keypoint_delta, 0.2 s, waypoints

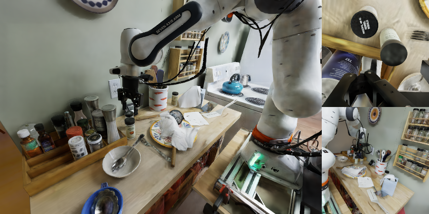R -137 312 549, -6 99 -12, 87 -1 -50, 68. Camera 473, 2 46 89, 100 -4 0

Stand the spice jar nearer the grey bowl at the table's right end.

R499531495503500499494500502
